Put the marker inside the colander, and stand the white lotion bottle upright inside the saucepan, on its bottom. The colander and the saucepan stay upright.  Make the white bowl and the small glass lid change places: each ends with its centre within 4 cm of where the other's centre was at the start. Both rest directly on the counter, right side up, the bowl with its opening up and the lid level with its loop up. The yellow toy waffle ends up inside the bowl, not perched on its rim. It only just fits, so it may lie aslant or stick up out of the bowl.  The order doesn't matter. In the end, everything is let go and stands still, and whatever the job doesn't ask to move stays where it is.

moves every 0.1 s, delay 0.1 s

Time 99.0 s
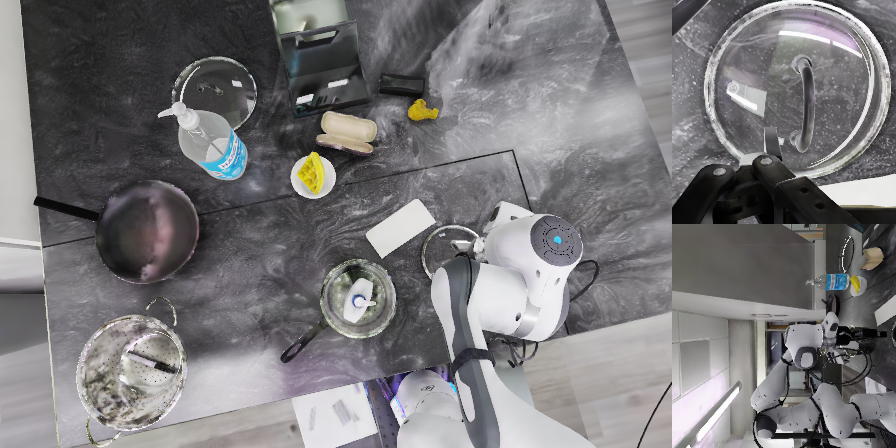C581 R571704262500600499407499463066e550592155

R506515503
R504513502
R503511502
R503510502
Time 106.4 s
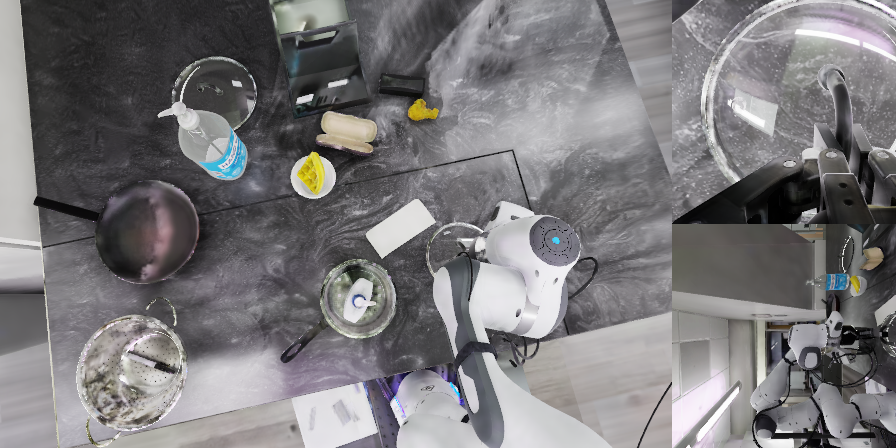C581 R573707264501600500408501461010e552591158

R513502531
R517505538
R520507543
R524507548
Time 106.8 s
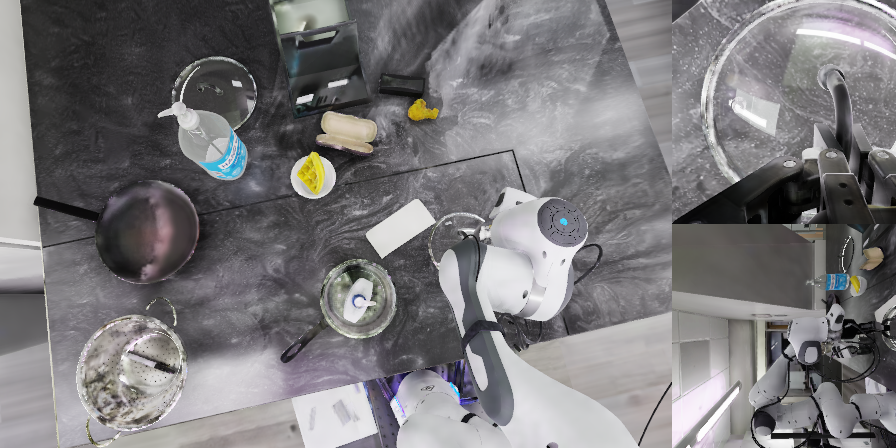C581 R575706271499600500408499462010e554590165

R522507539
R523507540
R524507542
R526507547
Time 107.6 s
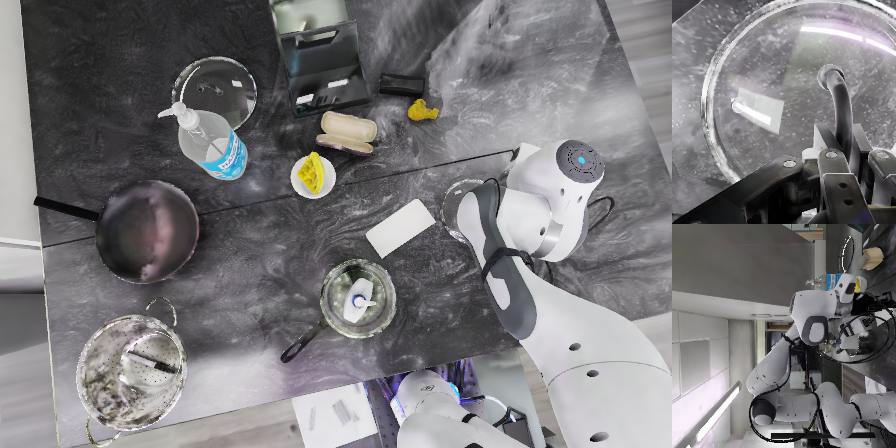C581 R584708293498600500407498463010e562592188

R520510536
R517515528
R514518521
R511519515
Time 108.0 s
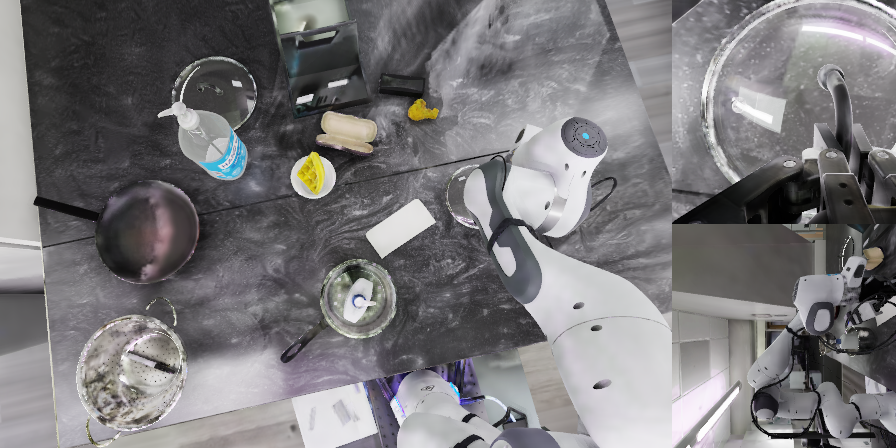C581 R588711303498600500407499463010e565594197

R510518512
R509515511501498497490
R509513510502499497490
R508511509502499497490
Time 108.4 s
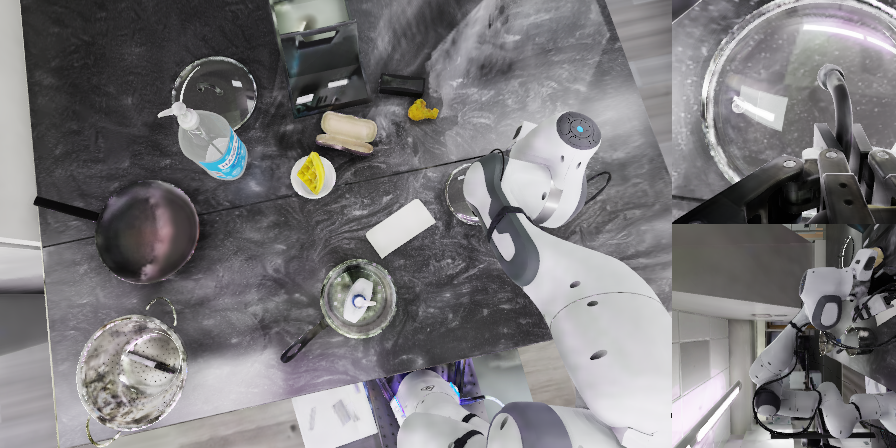C581 R589716306498600498407498463010e566597202

R508511509502499498490
R507511508502499498490
R507509508502499498490
R506507506502499498490
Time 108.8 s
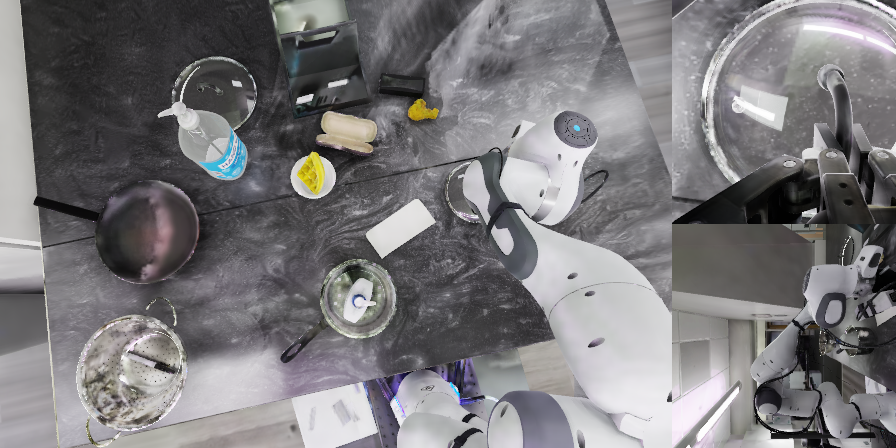C581 R590718307499600498407498463010e567598205

R506505505502499498490
R505504504502499498490
R505504503501499498490
R505504503501499498490
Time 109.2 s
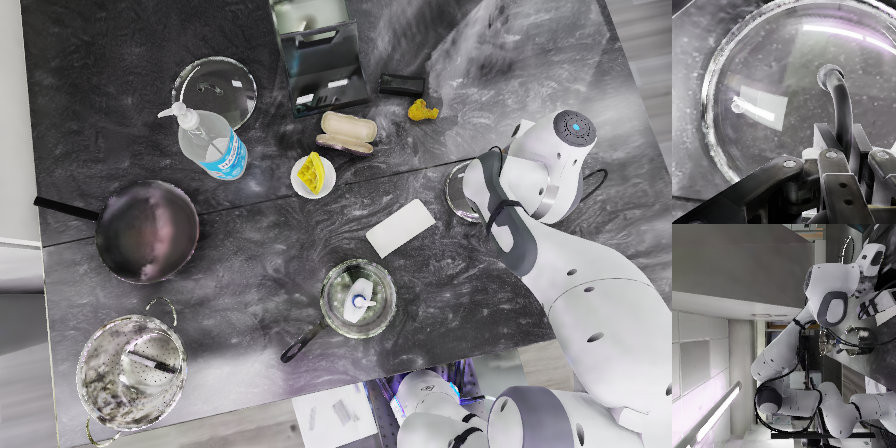C581 R591719308499600499407498463010e567598206

R505504502501499498490
R504504502
R502503501
R500502500
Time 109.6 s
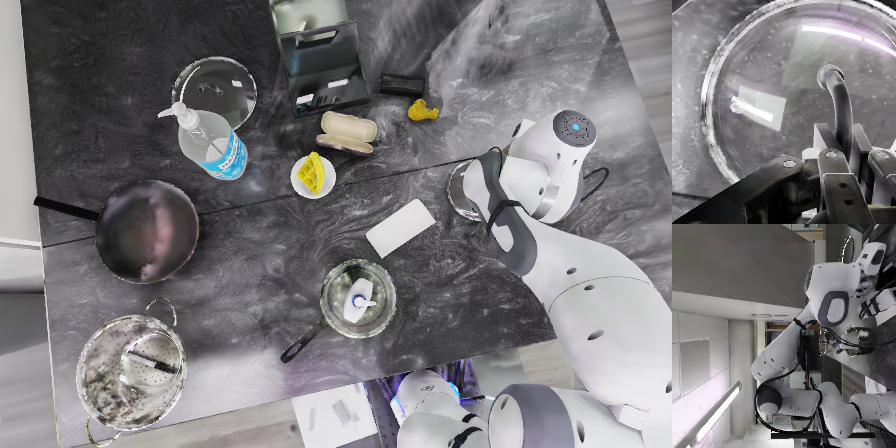C581 R592719309500600499407500463010e567598206

R498502499
R498502499
R498502499
R498502499
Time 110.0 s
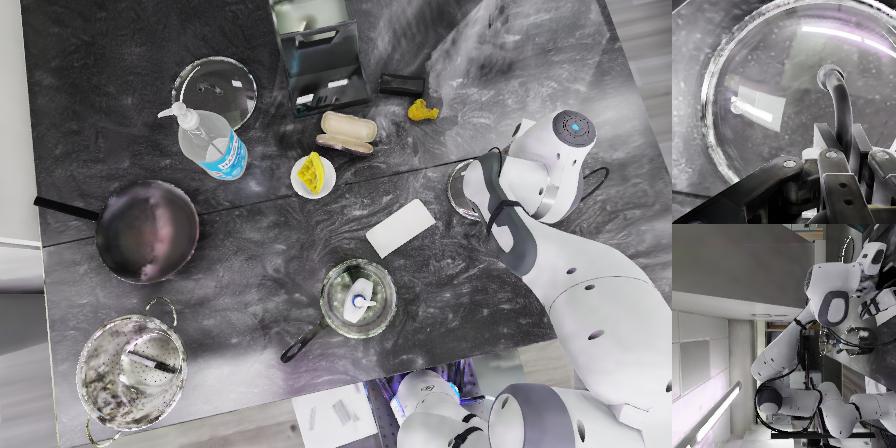C581 R592719309500600500407500462010e568598206

R499502498
R499502498
R499502498
R499502498
R499502498500500500540
R499501498500500500540
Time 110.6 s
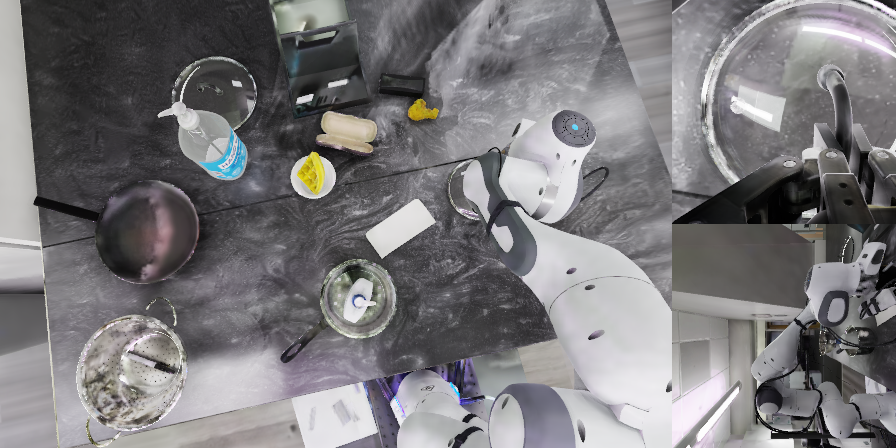C581 R592719309500600500407500462010e568598206

R499501498500500500540
R500498499500500500539
R501496501501500500530
R501495501501500500520
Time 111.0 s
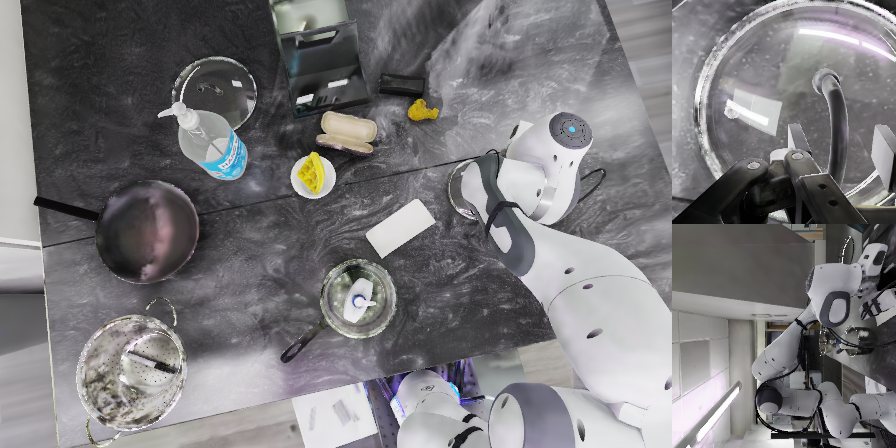C581 R592721308500600499407500462044e568598206

R501488501500500500511
R501481500
R501463500
R500446499
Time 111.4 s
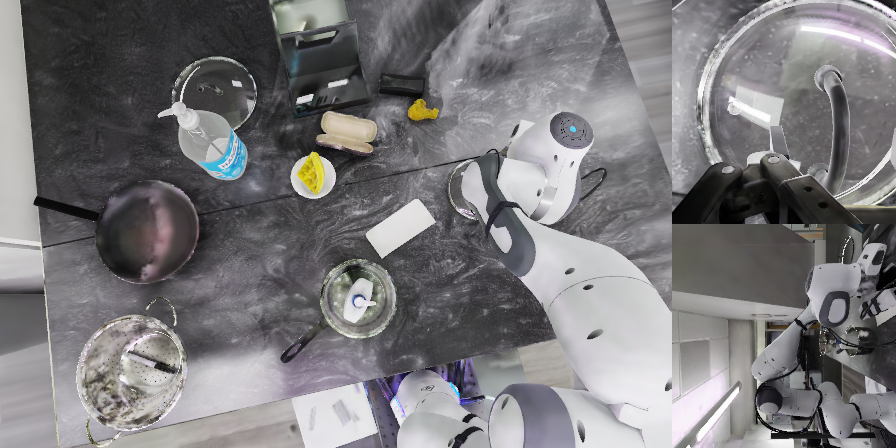C581 R592719309500600500407500462060e567598205

R500430497
R499422496
R498440496
R497462495
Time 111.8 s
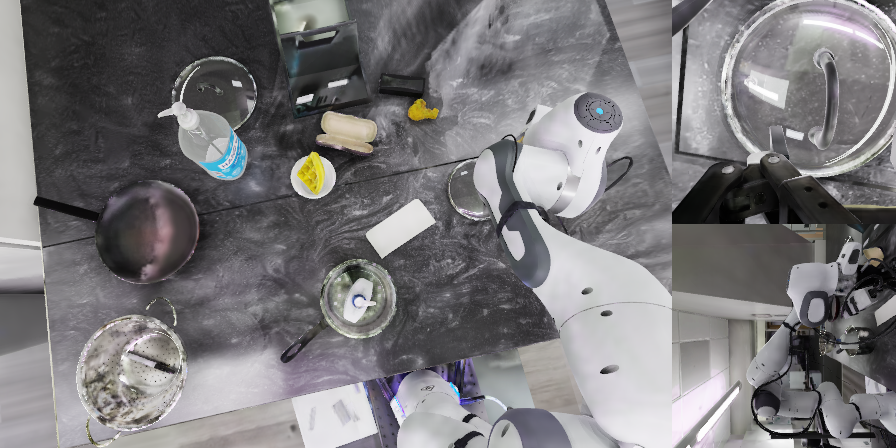C581 R593703310501600501407502462060e566596200

R496483495
R496495496
R496498497
R496498497
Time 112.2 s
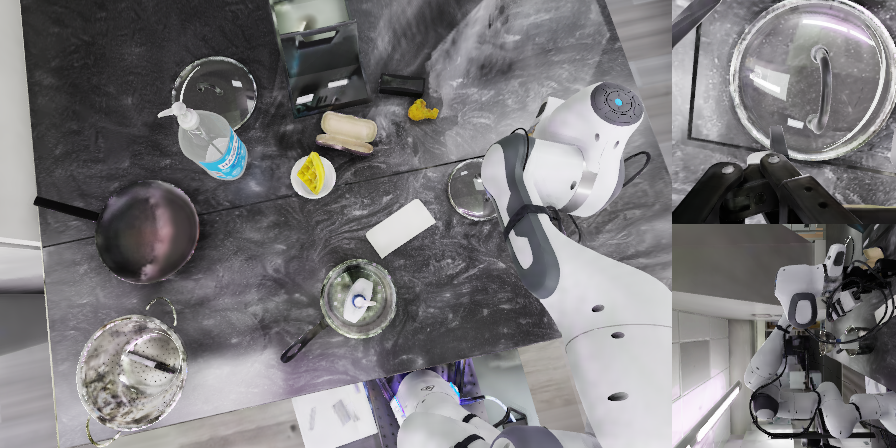C581 R593697309502600501407502462060e565594197

R497497499
R497496501
R498497503
R498498503
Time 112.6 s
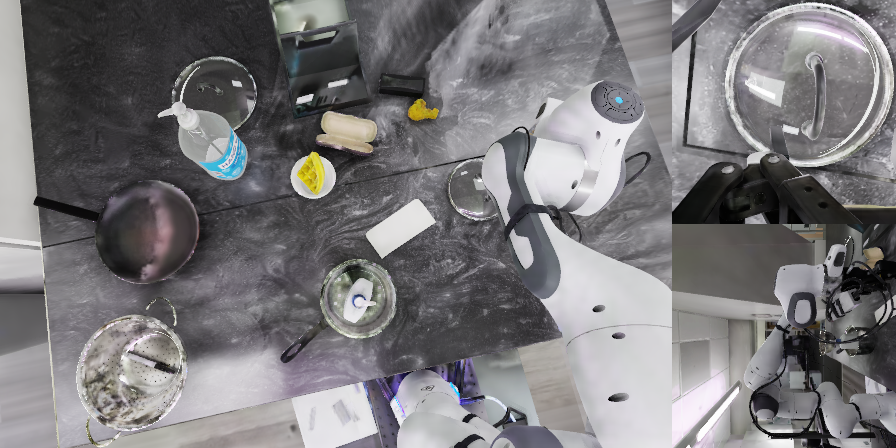C581 R592696308501600499407501462060e565594197

R498500502
hold
hold
hold
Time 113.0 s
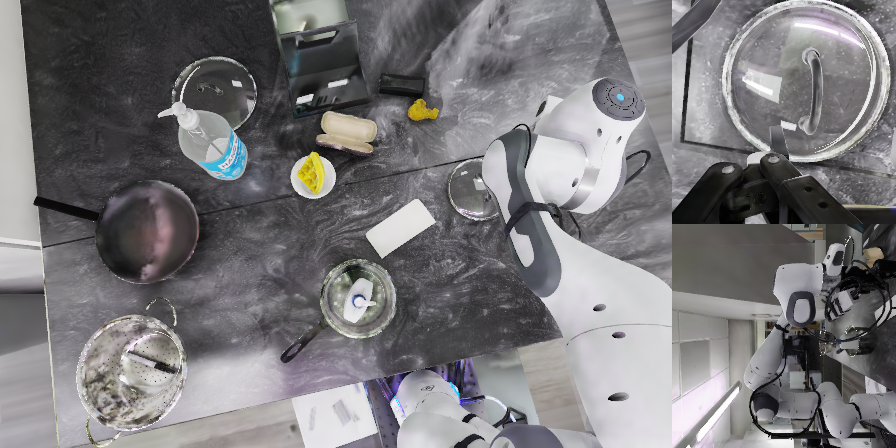C581 R592696309500600499407500463060e565594197

hold
hold
hold
hold
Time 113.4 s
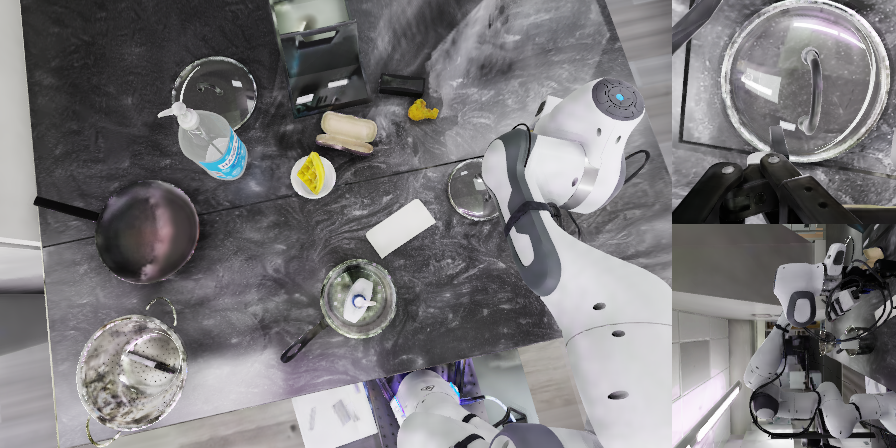C581 R591696309500600499407500462060e565594197

hold
hold
hold
hold
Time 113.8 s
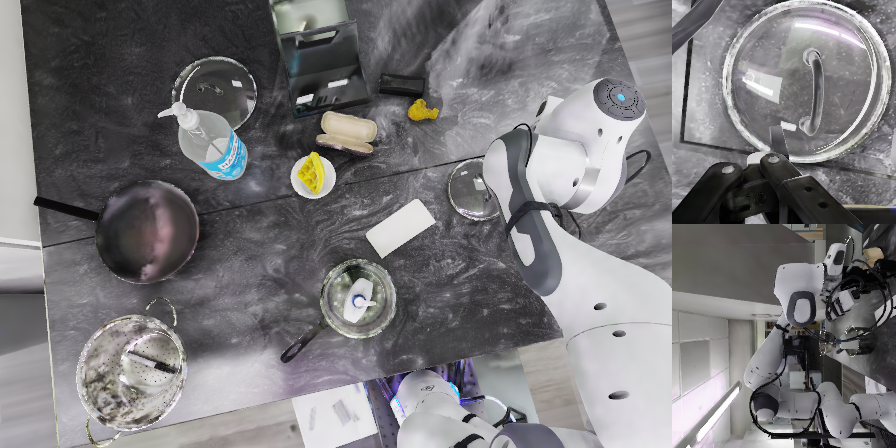C581 R592696309500600499407500462060e565594197

hold
hold
hold
hold
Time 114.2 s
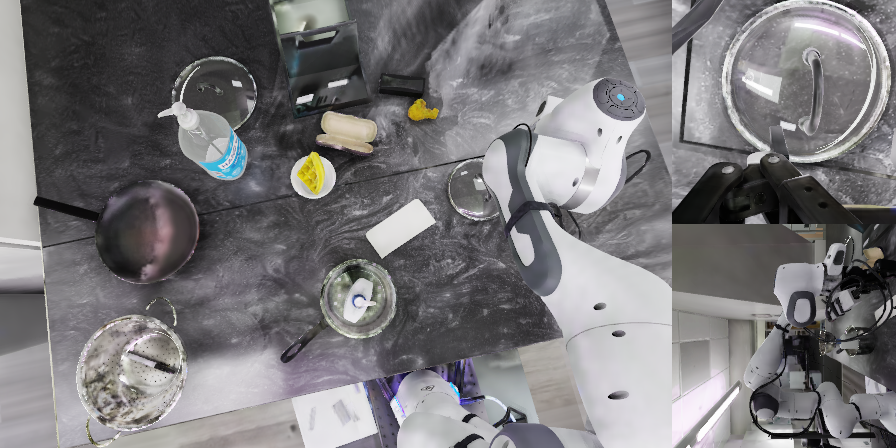C581 R592696309500600499407500462060e565594197

hold
hold
hold
hold
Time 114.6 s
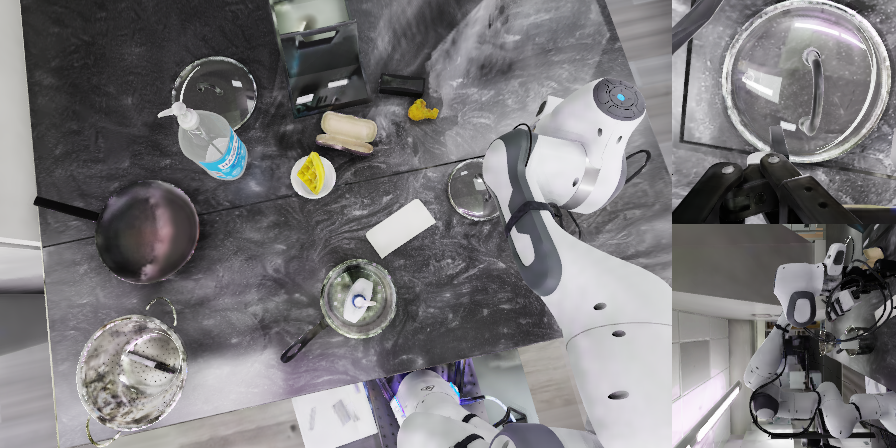C581 R592696309500600499407500462060e565594197

done
